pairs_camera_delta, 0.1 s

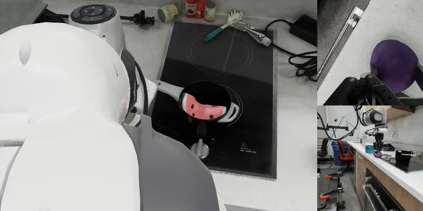R -89 83 868, 2 65 76, -38 -70 61, 53. Camera 755, -3 -65 -76

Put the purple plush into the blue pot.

position x=-1 y=-26 z=-29 rotation rx=-0.1 ry=+0.1 rz=+0.2 grip=-40
